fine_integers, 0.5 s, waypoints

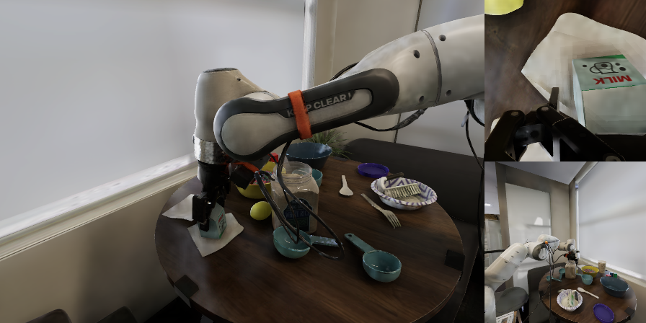R 716 350 40, 14 9 -99, -40 91 3, 78. Camera 293 622 393, 68 -62 -38, -70 -71 -8
71580,35006,4021,-6143,29215,887,7785

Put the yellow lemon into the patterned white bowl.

70441,33939,9802,-6667,29310,407,7814
